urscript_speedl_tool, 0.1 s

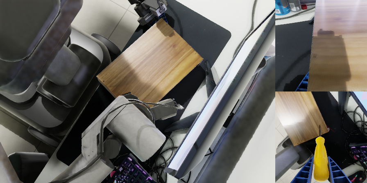R -16 922 109, 0 98 20, 32 19 -93, 27. L 104 1193 453, 61 45 -65, -73 1 -68, 13. Camera 1209, 0 98 19, 100 0 0

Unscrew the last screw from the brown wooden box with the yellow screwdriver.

speedl(in_tool([0.014, -0.104, 0.001, -0.39, -0.85, -0.27]), a=5) # right
rq_move(255) # right
speedl(in_tool([0.000, 0.000, 0.000, 0.00, 0.00, 0.00]), a=5) # left
rq_move(255) # left
